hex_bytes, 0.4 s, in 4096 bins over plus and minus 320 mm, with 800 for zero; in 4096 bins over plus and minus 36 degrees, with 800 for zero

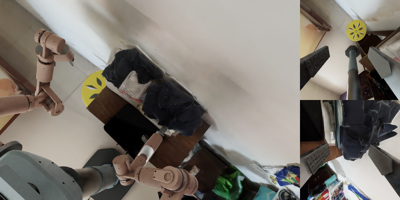R 53 1372 143, 43 67 60, 40 -74 54, 82. L -435 1382 500, -2 100 1, 100 2 2, 82. Camera 1608, 0 98 22, 100 0 0

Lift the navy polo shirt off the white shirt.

82E7FC88975194470700280080080080080080000E
